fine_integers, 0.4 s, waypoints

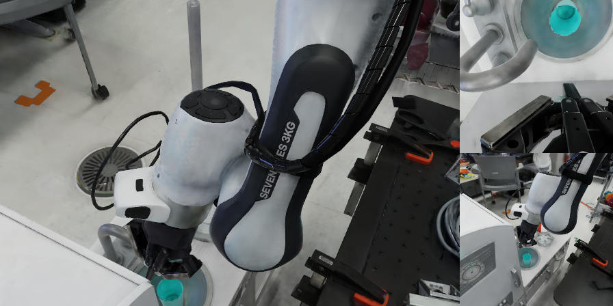R 579 216 145, 19 27 -94, -98 11 -17, 0. Camera 309 438 820, 33 -56 -76, -86 -50 0
57946,21615,14451,-19036,20702,1018,0

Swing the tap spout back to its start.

63541,21167,14084,-18754,20632,1144,1
